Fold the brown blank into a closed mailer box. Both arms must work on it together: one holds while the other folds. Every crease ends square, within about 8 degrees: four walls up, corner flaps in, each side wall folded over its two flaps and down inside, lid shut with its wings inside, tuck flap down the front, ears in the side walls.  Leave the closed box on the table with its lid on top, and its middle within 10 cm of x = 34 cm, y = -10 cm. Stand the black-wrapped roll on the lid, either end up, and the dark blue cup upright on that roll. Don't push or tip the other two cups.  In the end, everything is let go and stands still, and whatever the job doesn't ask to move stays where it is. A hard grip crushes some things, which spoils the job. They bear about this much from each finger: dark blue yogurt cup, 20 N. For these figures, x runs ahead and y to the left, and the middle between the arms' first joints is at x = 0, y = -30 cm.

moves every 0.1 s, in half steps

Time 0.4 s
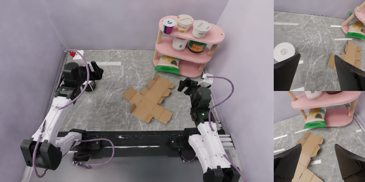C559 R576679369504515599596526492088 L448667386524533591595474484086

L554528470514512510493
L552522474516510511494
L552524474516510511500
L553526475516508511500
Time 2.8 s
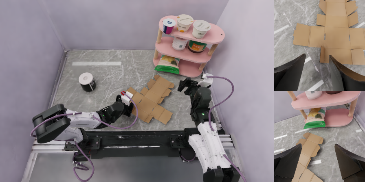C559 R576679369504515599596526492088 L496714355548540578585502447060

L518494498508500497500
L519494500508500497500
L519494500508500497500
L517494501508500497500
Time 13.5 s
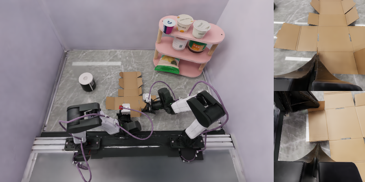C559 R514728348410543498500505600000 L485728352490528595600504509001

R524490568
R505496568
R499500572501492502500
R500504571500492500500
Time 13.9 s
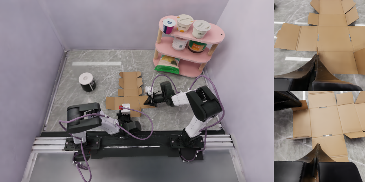C559 R516728361410543501502502600000 L485728352490528595600504509001

R503504564498494501500
R503504567
R504504562497494499500
R500504559497494499500
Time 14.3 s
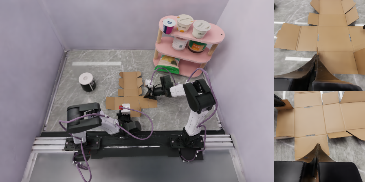C559 R517728374410543501502502600000 L485728352490528595600504509001

R500502538497494499500
R502504525496494500500
R502506518494494502500
R501504523497496502500
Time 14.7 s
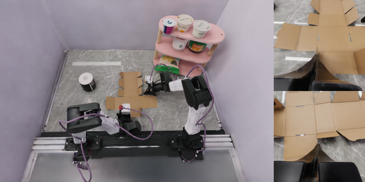C559 R517729381410543500501502600000 L485728352490528595600504509001

R500502522
R498498515
R496498512
R497498514
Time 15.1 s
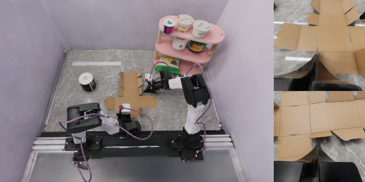C559 R517729385410543500501501600000 L485728352490528595600504509001

R499500513
R500500512
R500498507
hold
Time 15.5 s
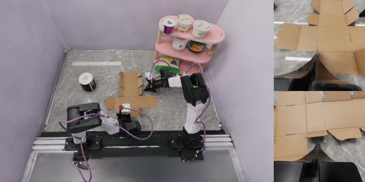C559 R517730387410544500501502600000 L485728352490528595600504509001

R497498495
R496498493
R496498493
R497498495
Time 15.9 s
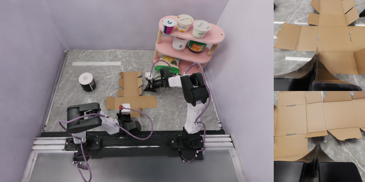C559 R517730387410543499500502600000 L485728352490528595600504509001

R498498497
hold
hold
hold
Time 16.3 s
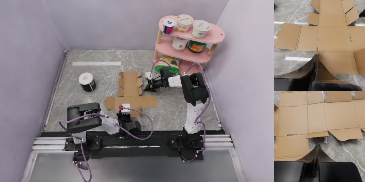C559 R517729387410543498499503600000 L485728352490528595600504509001

R486500500
R476500499
R467494500
R460490500
R456486502
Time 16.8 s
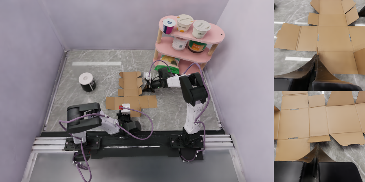C559 R513729386409542496498504600000 L485728352490528595600504509001

R457486506
R469488511502504496500
R477492512502506496500
R509496513502506496500
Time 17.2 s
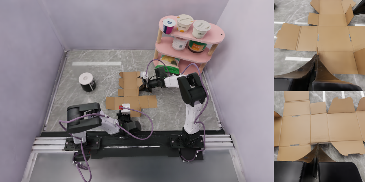C559 R509727386409541495496504600000 L485728352490528595600504509001

R536500512502508496500
R552494507498522494514
R559482503494536494508
R558472494491548494511
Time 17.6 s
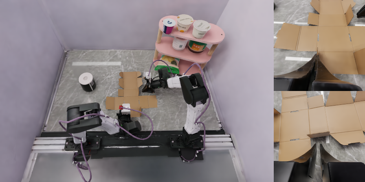C559 R515728385409542500504508600010 L485728352490528595600504509001

R549456499493556493500
R548448512497560492510 L499500503483500499499
R551452517496564493507 L498498508467500497499
R557460516493566493511 L500494514452500495499
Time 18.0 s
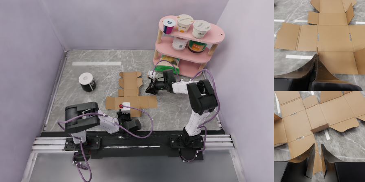C559 R521722382413545519527512596018 L485728353490535593600504509001

R560464512491568494507 L498496515443500496499
R560466512491570494511 L499498513441502497499
R561466511491570494507 L499500510441504500499
R556476507486568497507 L500502507441504500499
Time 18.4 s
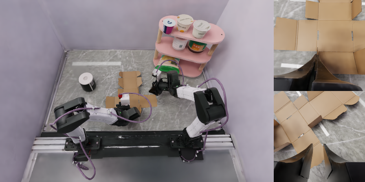C559 R527716381422549538551516584030 L484728356490560580600503509001

R552488500481564503500 L500504507440504498499
R548504490474562507505 L500504507440504498499
R547512484469562511500 L499506506438504497499
R547512484470562512505 L500508504440504498499
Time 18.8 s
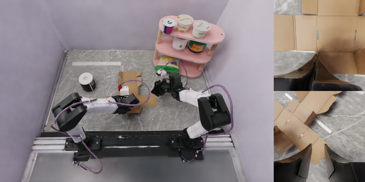C559 R531716379430552549568527568035 L484729359492580559600503509001

R548506486471562514500 L500508504441506500499
R548504486471562514505 L499510503442506499499
R547504484471562514500 L501510502441506497499
R546506483470562512505 L501512502441504497499
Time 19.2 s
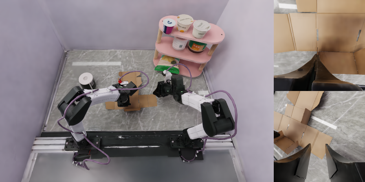C559 R535716376439556556579541546040 L484730361493594534600504508001

R546510480470562512500 L500512500441504497499
R546512480470560512505 L502514499442504499499
R546514480471558511500 L501514497447504498499
R541512486479548508500 L501510494458504498499
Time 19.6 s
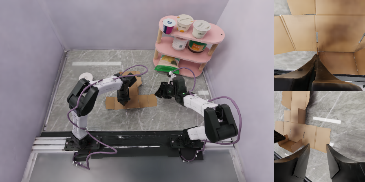C559 R539716372447560560583551521045 L484732363495600506600504507001

R532510491486536504500 L500512496458502498499
R527508497494526502500 L500512496454504499499
R522508500499520498500 L501510497464504499499
R521506503501516497500 L500510496463504498499
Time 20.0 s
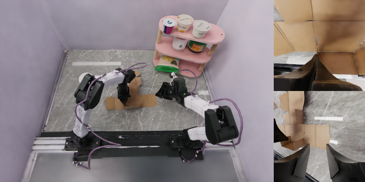C559 R540716371450562560583555512045 L484734363498599487600503506001

R518506503502514496500 L497510495462502496499
R518504505502514496500 L494508499472506482499
R515502505504512495500 L494504499483504466499
R512498507505508497500 L493500497495504470499
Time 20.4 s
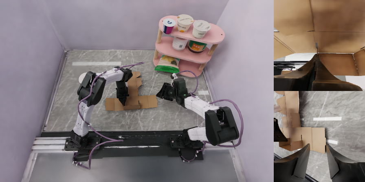C559 R542717371454564562584553508045 L484736362506595471600495507001

R506496506504504500500 L501496502503504479499
R502496506 L503494505506506491499
R499496506 L503496508510506496499
R498498504 L503496508510504496499
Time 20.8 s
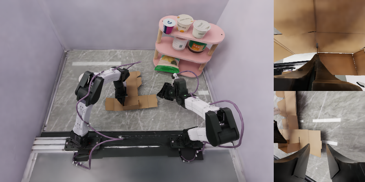C559 R543717371456563564585553507045 L483736362511595469599490506001

L503496508508504497499
L503496508508502497499
L503496508506502498499
L502494506507502500499
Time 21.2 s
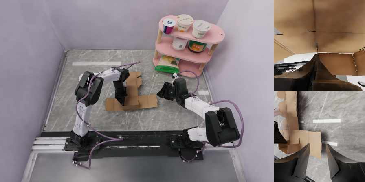C559 R542717372455562564584553507045 L483736361512595470599489505001

L502494506
L502496506
L502496506
L502496506
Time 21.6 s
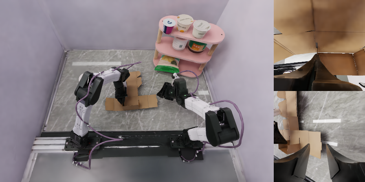C559 R542717372455562564584553507045 L483736361512595471599489504001

L502496506
L502496506
L500496504
L502496503
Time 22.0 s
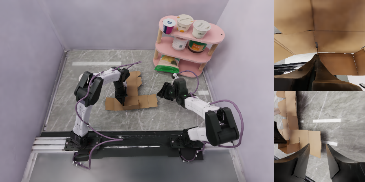C559 R543717372455562564585553507045 L483736362511595472599489504001

hold
hold
hold
R489520490
R479540482
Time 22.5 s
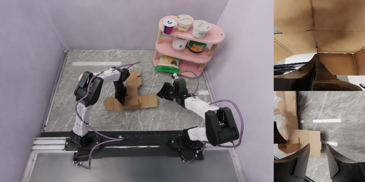C559 R542718371455563564584553507045 L483736362511595473599489504001

R476544485
R476534492
R472522508507502500500
R468524513510504501500
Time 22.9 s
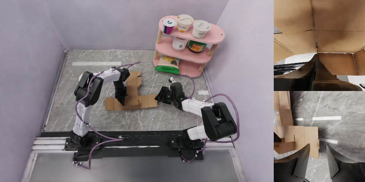C559 R539726368455564562585553507045 L483736362511596473599489504001

R469528508507504500500
R477522508506504501500
R480502513508506502500
R476492515510504501500
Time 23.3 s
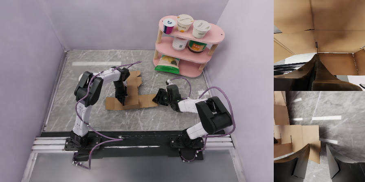C559 R536730368455564562585553507045 L483736363512596473599489504001

R470486509507504500500
R471482507
R477472508504504495500
R481460512505504490500
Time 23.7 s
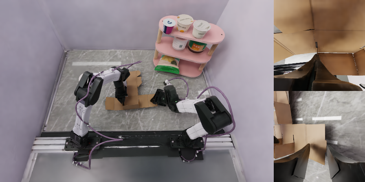C559 R533730367456565562585552507045 L483736363512596473599489504001

R480450513506504484496
R480444513508504479500
R487466509505504482500 L502500499498498511499
R489488502502502489500 L504500500497498521499
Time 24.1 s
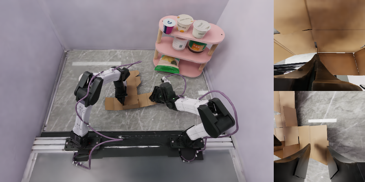C559 R530724369461566565589545508042 L483735363510596474599490504001

R496506498 L506502498496498527499
R496510498 L502512492493500530499
R494508499 L487526480488498529499
R494504499 L477530475485498524499
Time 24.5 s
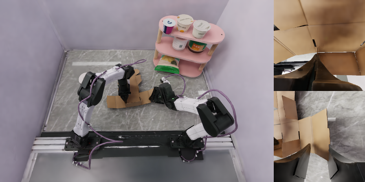C559 R530726369462567564590544507041 L487733365504597477600496503001

R514478503 L476526477486498519499
R534456505 L480524480488498515499
R540436503504498500500 L482524483490498514499
R535424503508492497500 L485524484489498512499
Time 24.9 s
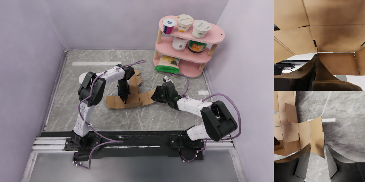C559 R535721369463566565590544506041 L486733364501597475600500504001

R508442497512474492500 L486522485490500511499
R487462494515460486500 L490516488493500507499
R477480491520452483500 L496504493
R476484492523450480500
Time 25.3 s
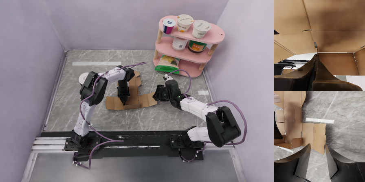C559 R535717369458565564590540518041 L484736363498596472600503504001

R472480497529448482500
R470478498530446483500
R466478498532444484500
R463480495532442484500
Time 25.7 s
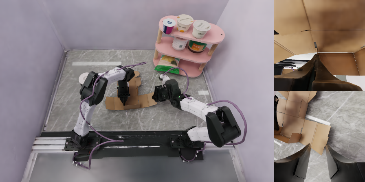C559 R533716368449562559585528544041 L484736363498596472600504504001

R462480493532442484500
R462484493532442484500
R464486492530442483500
R462486493530442483500
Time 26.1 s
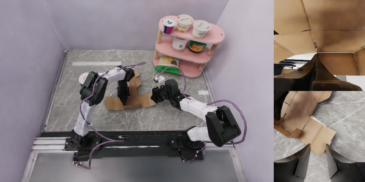C559 R530716367440560553574516566041 L484736363498596472600504504001

R460492493527440487500
R454496494526440493500
R448502497523438502500
R442506499520436509500
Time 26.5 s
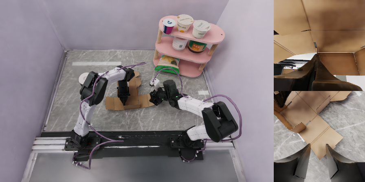C559 R527720365431560540555508583041 L484736363498596472600504504001

R440508503517436515500
R439506506516436518500
R452490510518452517500
R453486509518454517500
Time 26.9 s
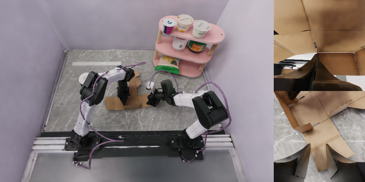C559 R522726364421557522533509594041 L484736363498596472600504504001

R457484506517456515500
R458490508514458515500
R468492506510468512500
R472492501508472512500
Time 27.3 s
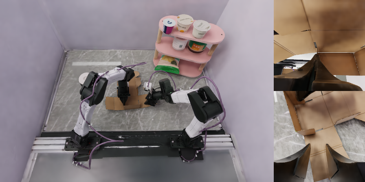C559 R518728365416553511517507598041 L484736363498596472600504504001

R474488500508474512500
R473490503506472510500
R473494503506472510500
R476496499504474510500
